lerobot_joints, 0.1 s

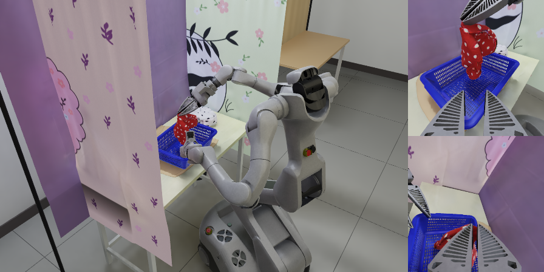R joints -20 -15 -48 -91 -4 -29 59, 437 228 286, 20 80 -57, 89 10 45, 8. L joints 116 33 -33 -141 -32 41 -26, 295 278 159, 76 -38 -53, -45 -89 -1, 44. Base. Camera -993 1107 1282, 67 -48 -56, -59 -81 0
{"right_j1.pos": -19.6, "right_j2.pos": -14.5, "right_j3.pos": -47.6, "right_j4.pos": -91.1, "right_j5.pos": -4.3, "right_j6.pos": -28.9, "right_j7.pos": 59.3, "right_grip.pos": 7, "left_j1.pos": 116.3, "left_j2.pos": 33.0, "left_j3.pos": -33.4, "left_j4.pos": -140.5, "left_j5.pos": -32.4, "left_j6.pos": 40.6, "left_j7.pos": -25.7, "left_grip.pos": 37, "forward.pos": 0.0, "left.pos": 0.0, "turn_left.pos": 0.0}

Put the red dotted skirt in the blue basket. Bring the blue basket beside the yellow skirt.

{"right_j1.pos": -19.0, "right_j2.pos": -12.4, "right_j3.pos": -49.6, "right_j4.pos": -86.6, "right_j5.pos": -4.1, "right_j6.pos": -25.9, "right_j7.pos": 59.3, "right_grip.pos": 0, "left_j1.pos": 116.6, "left_j2.pos": 30.4, "left_j3.pos": -33.1, "left_j4.pos": -142.8, "left_j5.pos": -32.6, "left_j6.pos": 42.5, "left_j7.pos": -21.6, "left_grip.pos": 38, "forward.pos": 0.0, "left.pos": 0.0, "turn_left.pos": 0.0}
